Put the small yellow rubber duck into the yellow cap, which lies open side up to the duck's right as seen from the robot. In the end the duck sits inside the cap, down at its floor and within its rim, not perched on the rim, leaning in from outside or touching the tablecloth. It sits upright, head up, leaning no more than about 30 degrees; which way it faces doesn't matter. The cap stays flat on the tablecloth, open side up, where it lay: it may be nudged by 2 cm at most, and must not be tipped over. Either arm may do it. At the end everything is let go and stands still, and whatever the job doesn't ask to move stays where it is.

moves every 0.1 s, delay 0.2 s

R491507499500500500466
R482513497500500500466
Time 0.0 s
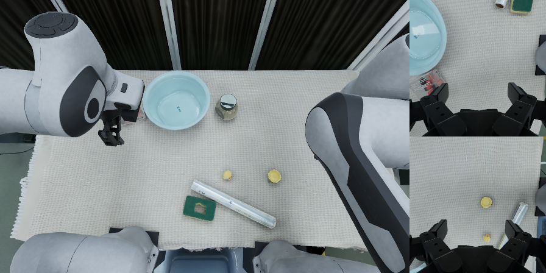C569 R573642301501600499490499400085e559559184 L446646313499600496488495401085e434557199

R465527495500500500470
R456534494501500500478
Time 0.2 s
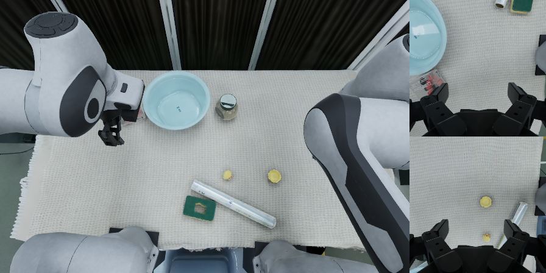C569 R571643301501600499490499400077e559559183 L446646313499600496488495401085e434557199

R450542493501500500487
R450543493
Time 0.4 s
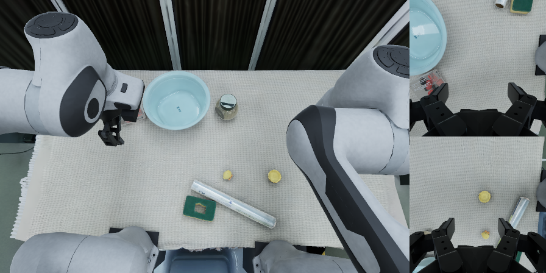C569 R563649299501600499491499400060e560559183 L446646313499600496488495401085e434557199

R450545494
R451546495
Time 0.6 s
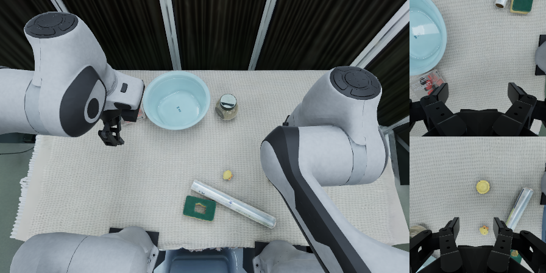C569 R553658298501600499491499400051e560558184 L446646313499600496488495401085e434557199

R454549495
R457551495
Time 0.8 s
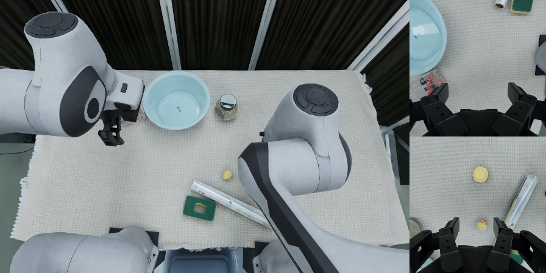C569 R542667296501600499491499400051e561556189 L446646313499600496488495401085e434557199

R464551496
R469550497
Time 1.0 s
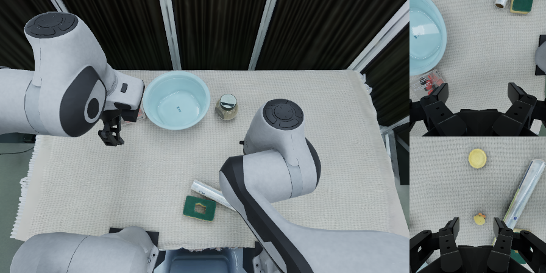C569 R533677295501600499491499400051e560553198 L446646313499600496488495401085e434557199

R482540500
R490532501
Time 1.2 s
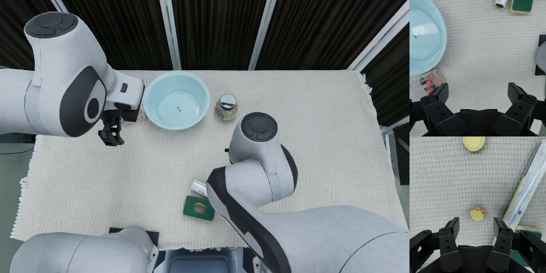C569 R526688293501600499491499400051e557551209 L446646313499600496488495401085e434557199

R498518503
R498511501
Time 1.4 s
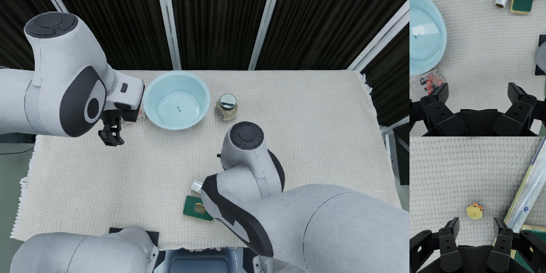C569 R522696293501600499491499400051e554550220 L446646313499600496488495401085e434557199

R499504501
hold
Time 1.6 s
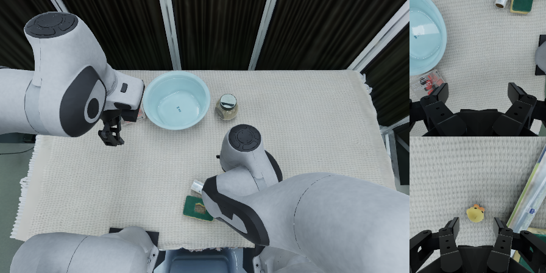C569 R522700293501600499490499400051e553551225 L446646313499600496488495401085e434557199

hold
hold
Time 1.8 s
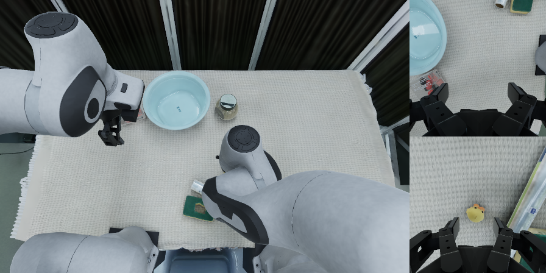C569 R522700293501600499490500400051e553551226 L446646313499600496488495401085e434557199

hold
R499507500
R499513501
R499517501
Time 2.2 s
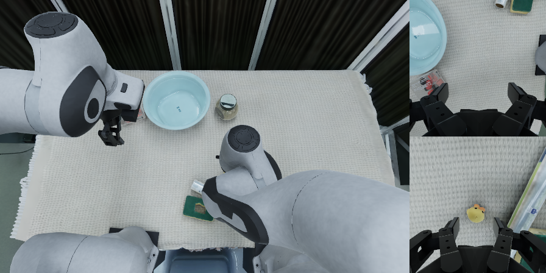C569 R522700293501600500491500400051e553551227 L446646313499600496488495401085e434557199

R500516502
R500512501
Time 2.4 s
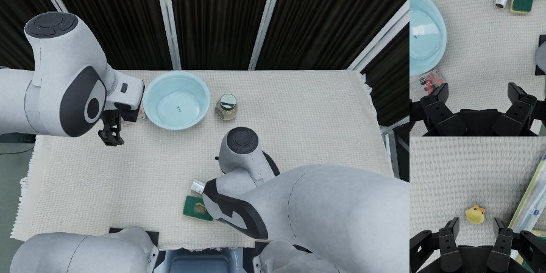C569 R522703293501600499491499400051e553551231 L446646313499600496488495401085e434557199

R500510500
R500506500501500501460
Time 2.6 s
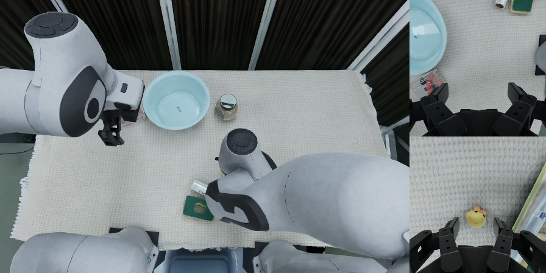C569 R522707294501600499490499400051e553552236 L446646313499600496488495401085e434557199

R500504501500500501460
R501501500500500500460
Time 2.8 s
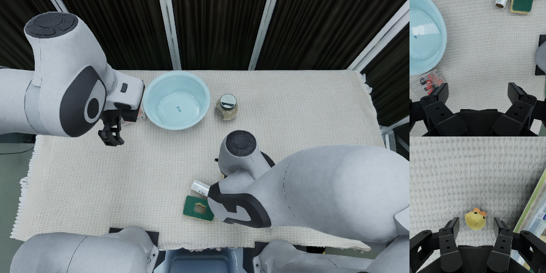C569 R521708294501600500491500400049e553553239 L446646313499600496488495401085e434557199

R501500500500500500461
R501500500500500500470
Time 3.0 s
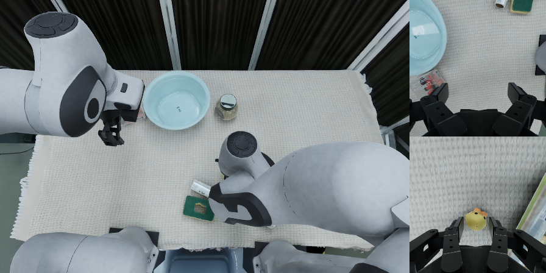C569 R521709294500600500490500400034e553553240 L446646313499600496488495401085e434557199

R501500500500500500476
R501500500500500500476
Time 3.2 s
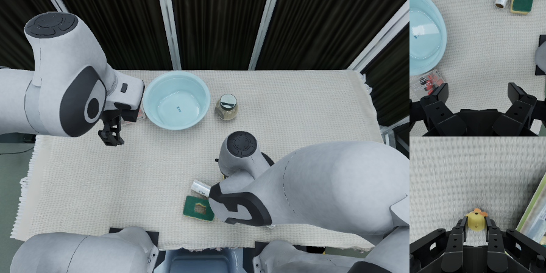C569 R521709294500600500491500400024e553553240 L446646313499600496488495401085e434557199

R501500500500500500476
R503492500
R504484500
R516475498
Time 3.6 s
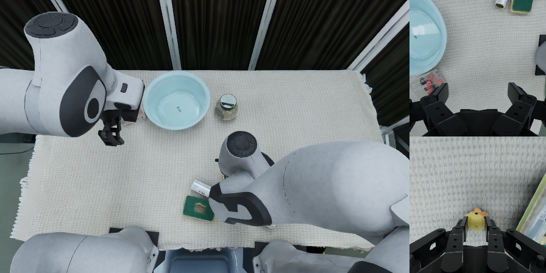C569 R522709294500600500490500400024e553553239 L446646313499600496488495401085e434557199

R526472496499500500490
R540479496
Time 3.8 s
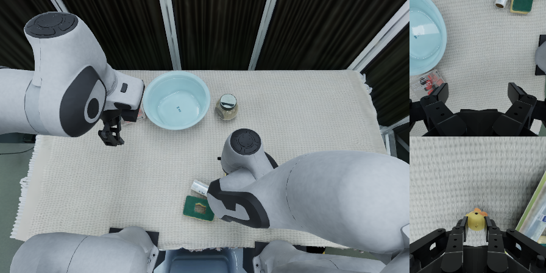C569 R523705294500600500490500400024e553552233 L446646313499600496488495401085e434557199

R544485498498500500490
R546493498
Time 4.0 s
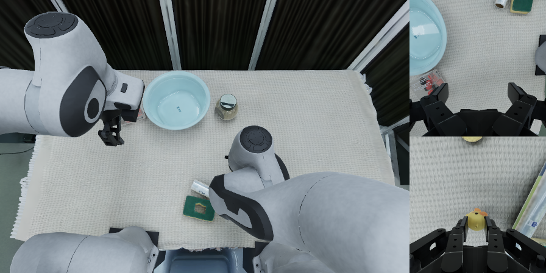C569 R530700293500600500490500400024e554550224 L446646313499600496488495401085e434557199

R547495498
R548499498499499500490
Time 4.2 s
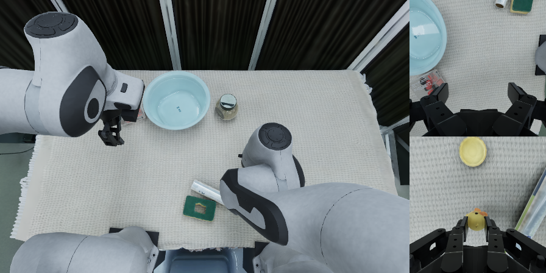C569 R539697293500600498490498401024e556550218 L446646313499600496488495401085e434557199

R547503497
R538506499
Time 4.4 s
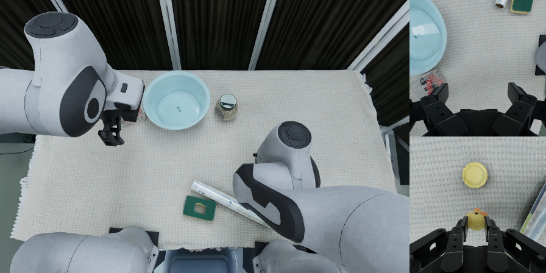C569 R549697293500600498490498401024e557550215 L446646313499600496488495401085e434557199

R528508500
R513508500
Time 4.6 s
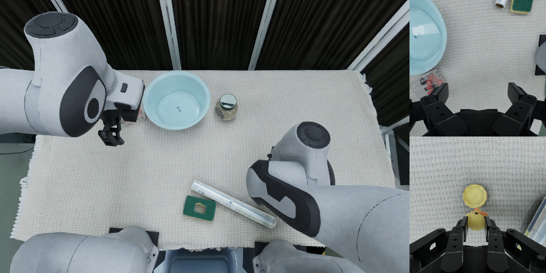C569 R559697292499600497490497401024e558550215 L446646313499600496488495401085e434557199

R507506500499500499490
R502503500
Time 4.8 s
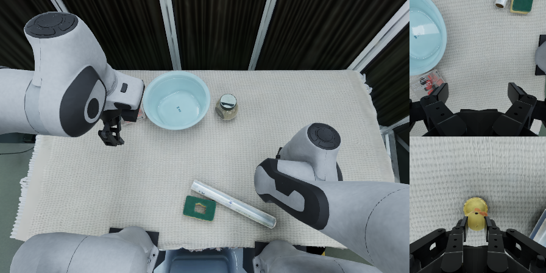C569 R563699292499600497490497401024e559550217 L446646313499600496488495401085e434557199

hold
hold
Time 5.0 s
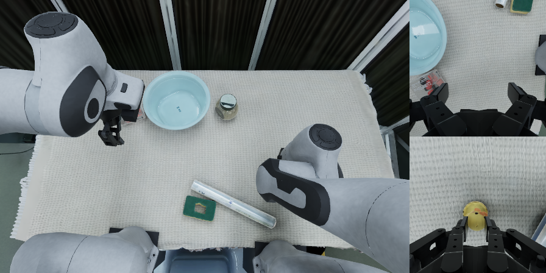C569 R565700292500600497490497401024e559550219 L446646313499600496488495401085e434557199

hold
hold
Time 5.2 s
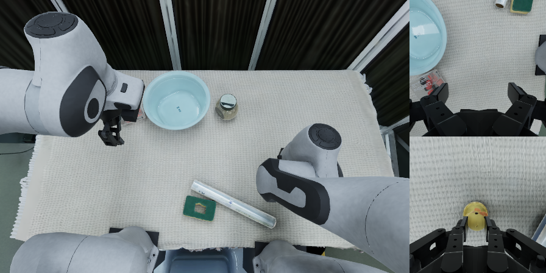C569 R565700292500600496490496401024e559550220 L446646313499600496488495401085e434557199

R500506501
R500511501
R500515501
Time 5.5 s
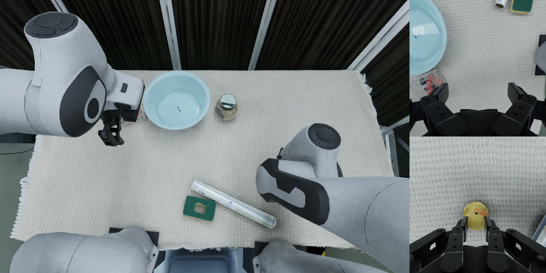C569 R564700292500600496490496401024e560550221 L446646313499600496488495401085e434557199

R500514501
R500510501
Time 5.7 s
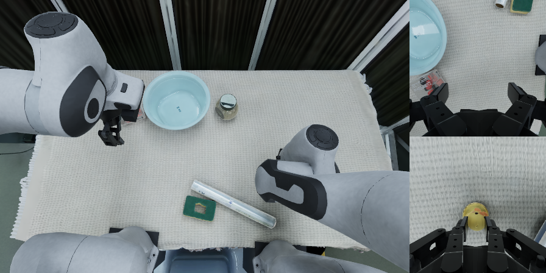C569 R564703292500600496490496401024e560550224 L446646313499600496488495401085e434557199

R500508501
R500505501
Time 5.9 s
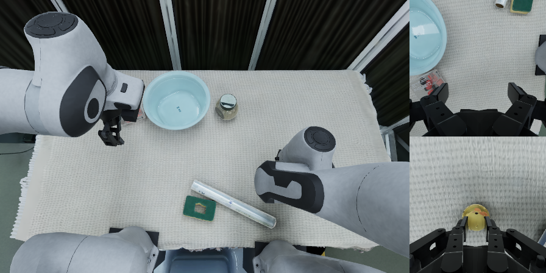C569 R564706292500600496490496401024e561550229 L446646313499600496488495401085e434557199

R500503500
hold
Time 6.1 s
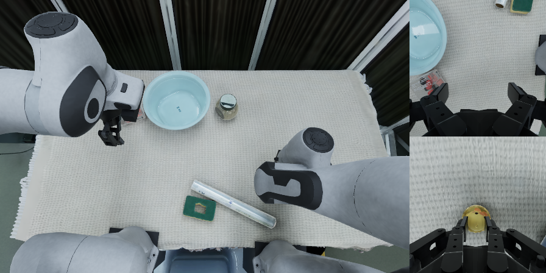C569 R564707292500600496490496401024e561551231 L446646313499600496488495401085e434557199

hold
hold
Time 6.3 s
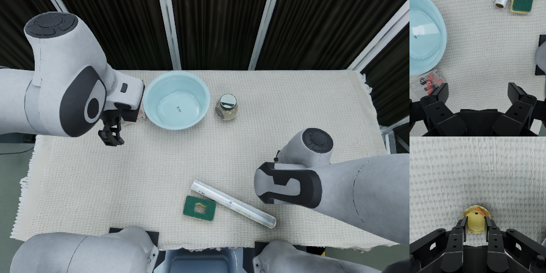C569 R564708292500600496490496401024e561551232 L446646313499600496488495401085e434557199

hold
R500500500500500500520
R500500500500500500520
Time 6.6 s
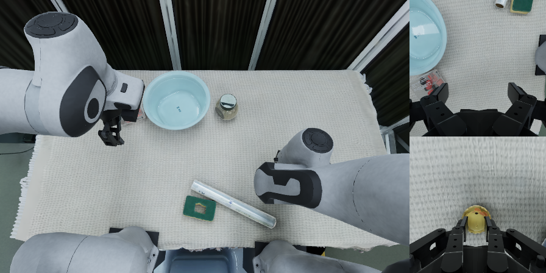C569 R564708292500600496490496401024e561551232 L446646313499600496488495401085e434557199

R500500500500500500527
R500500500500500500519
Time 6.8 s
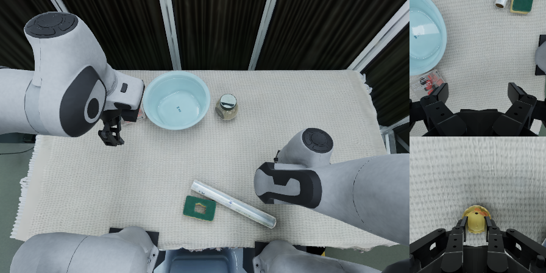C569 R564708292500600496490496401028e561551232 L446646313499600496488495401085e434557199

R500492500500500500540
R500485500500500500537
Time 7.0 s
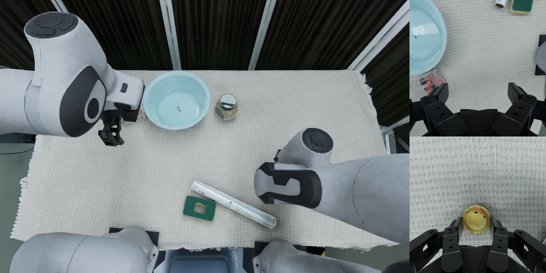C569 R564708292500600496490496401044e561551232 L446646313499600496488495401085e434557199

R500468499500500500534
R499459498500500501528
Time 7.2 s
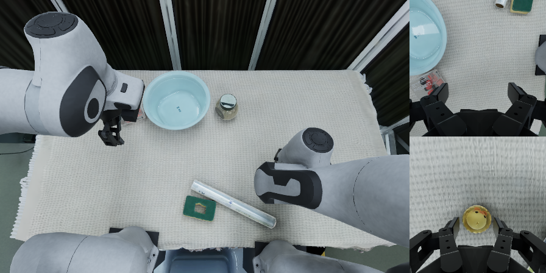C569 R565706292500600496490496401054e561550230 L446646313499600496488495401085e434557199

R499457498500500501520
R498462498499500501512
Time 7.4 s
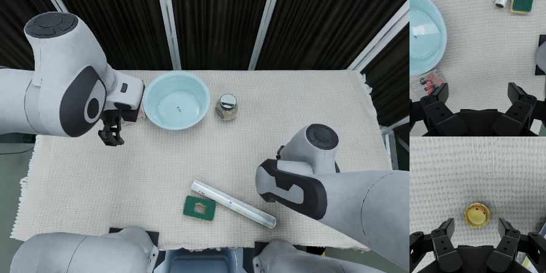C569 R565699292501600497490497401069e559550219 L446646313499600496488495401085e434557199

R498476499
R498485500
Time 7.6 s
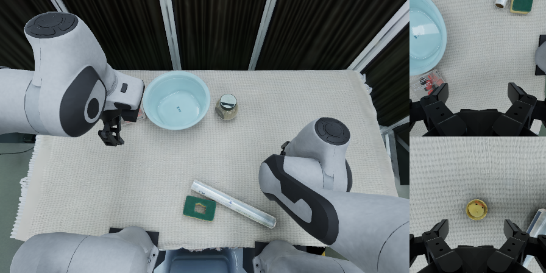C569 R565690292500600497490497401083e558551206 L446646313499600496488495401085e434557199

R499496499
hold
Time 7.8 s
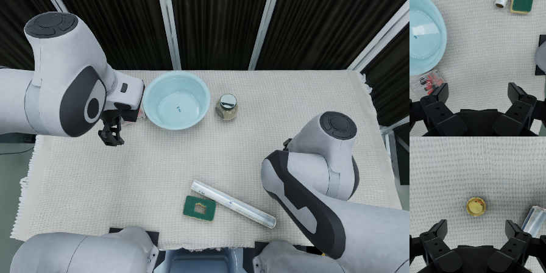C569 R565686292500600496490496401085e557553201 L446646313499600496488495401085e434557199

hold
hold
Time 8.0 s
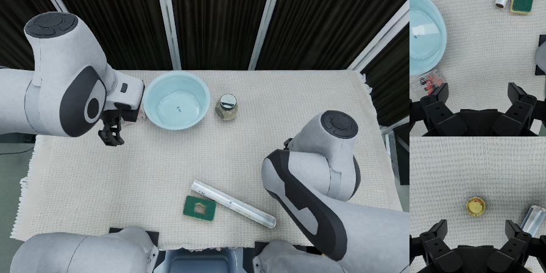C569 R565685292500600496490496401085e557553200 L446646313499600496488495401085e434557199

hold
hold
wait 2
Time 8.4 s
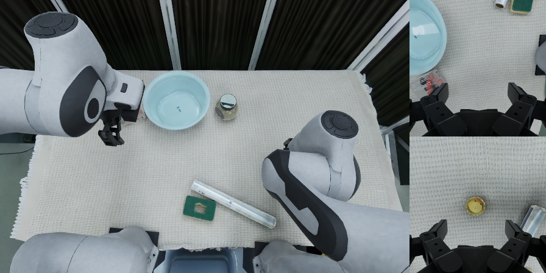C569 R565685292500600496490496401085e557553200 L446646313499600496488495401085e434557199

hold
hold
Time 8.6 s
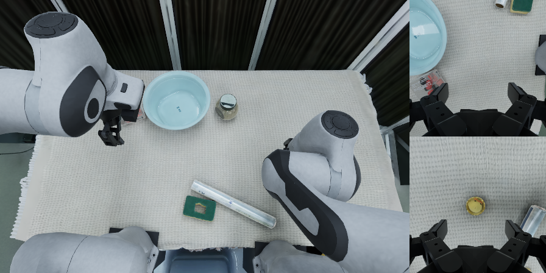C569 R565685292500600496490496401085e557553200 L446646313499600496488495401085e434557199

hold
hold
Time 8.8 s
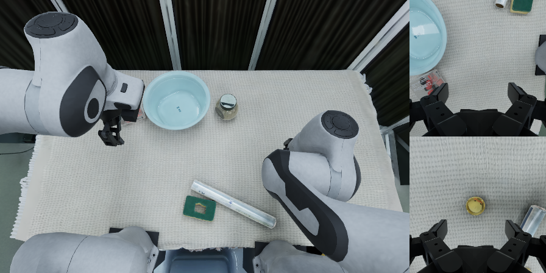C569 R565685292500600496490496401085e557553200 L446646313499600496488495401085e434557199

hold
hold
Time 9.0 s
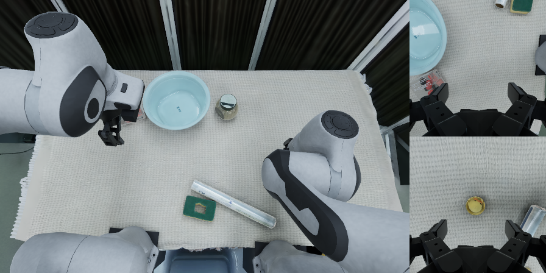C569 R565685292500600496490496401085e557553200 L446646313499600496488495401085e434557199

hold
hold
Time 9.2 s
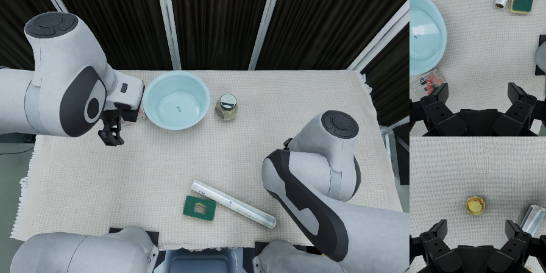C569 R565685292500600496490496401085e557553200 L446646313499600496488495401085e434557199

hold
hold
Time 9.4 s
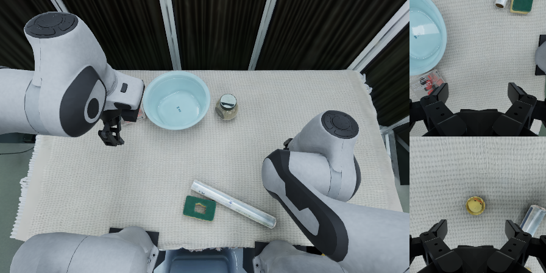C569 R565685292500600496490496401085e557553200 L446646313499600496488495401085e434557199

hold
hold
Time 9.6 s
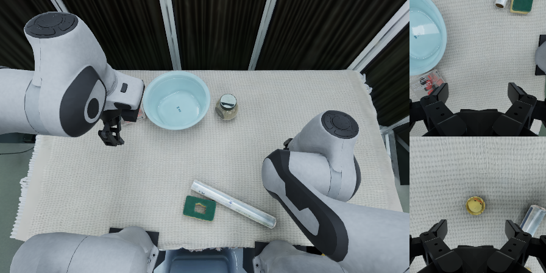C569 R565685292500600496490496401085e557553200 L446646313499600496488495401085e434557199

done
